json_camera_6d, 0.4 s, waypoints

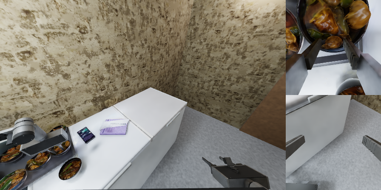R 390 358 517, -2 14 99, 100 -2 3, 92. L -536 356 591, -10 77 64, 83 -29 48, 35. Base. Camera 679, -1 -86 -52
{"right": {"position": [0.390, 0.358, 0.517], "rotation": [-0.027, -0.989, 0.144, 0.999, -0.023, 0.027], "gripper": 0.092}, "left": {"position": [-0.536, 0.356, 0.591], "rotation": [-0.553, -0.574, 0.604, 0.827, -0.292, 0.480], "gripper": 0.035}, "base": [0.000, 0.000, 0.000]}

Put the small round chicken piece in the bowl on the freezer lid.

{"right": {"position": [0.390, 0.357, 0.517], "rotation": [-0.028, -0.989, 0.145, 0.999, -0.024, 0.025], "gripper": 0.092}, "left": {"position": [-0.541, 0.355, 0.591], "rotation": [-0.559, -0.579, 0.594, 0.822, -0.288, 0.492], "gripper": 0.035}, "base": [0.000, 0.000, 0.000]}
